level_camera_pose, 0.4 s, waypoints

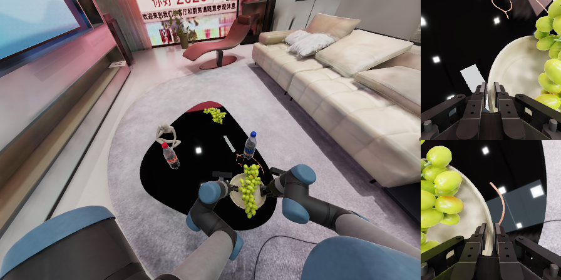R 234 753 241, -26 96 6, 93 26 -25, 12. L 52 750 288, 34 85 39, 93 -26 -25, 12. Camera 781, -6 76 65, 100 8 0
R558688310474596506593526475012 L513687322534585539593474475012

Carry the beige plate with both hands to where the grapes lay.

R559688310475597506593526475000 L513687322534585539593474475000
